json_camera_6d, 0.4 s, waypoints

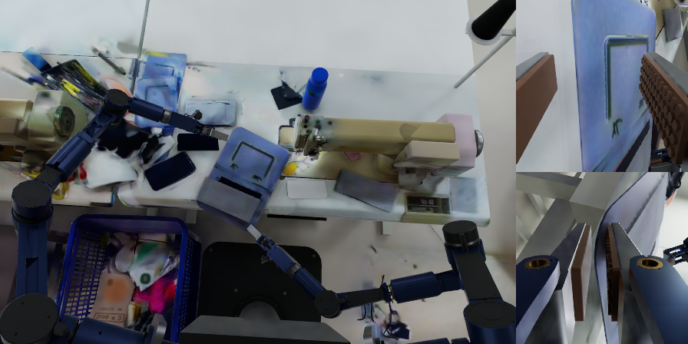R -15 186 1171, -66 -56 49, -36 -35 -87, 8. L -117 -114 1173, 85 27 46, 42 17 -89, 45. Camera 1174, 0 -26 -97
{"right": {"position": [-0.015, 0.186, 1.171], "rotation": [-0.658, 0.752, -0.030, -0.355, -0.346, -0.868], "gripper": 0.008}, "left": {"position": [-0.117, -0.114, 1.173], "rotation": [0.319, -0.947, -0.026, 0.425, 0.167, -0.890], "gripper": 0.045}}

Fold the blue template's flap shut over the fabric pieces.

{"right": {"position": [-0.015, 0.186, 1.171], "rotation": [-0.659, 0.752, -0.032, -0.354, -0.347, -0.869], "gripper": 0.003}, "left": {"position": [-0.107, -0.112, 1.176], "rotation": [0.319, -0.947, -0.025, 0.424, 0.166, -0.890], "gripper": 0.046}}
